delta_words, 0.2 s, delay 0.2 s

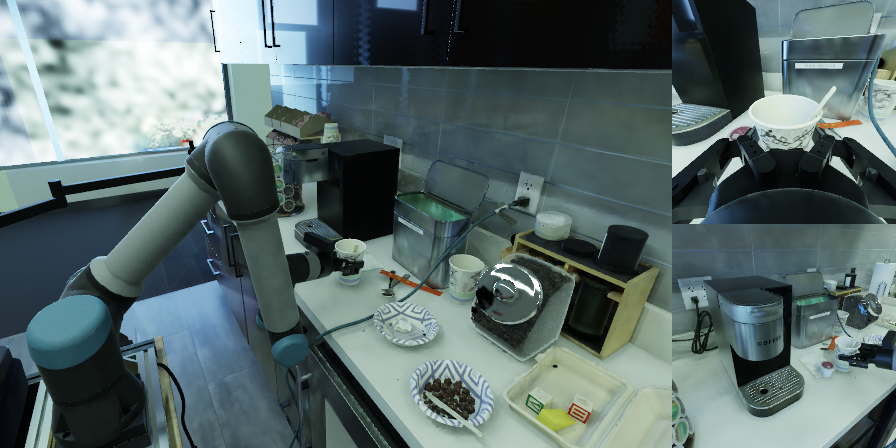R 41 526 926, 68 26 68, 71 0 -71, 78. Camera 599, 0 41 91, 100 0 0

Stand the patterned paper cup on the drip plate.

R left 31 up 67 away 54 cw 1
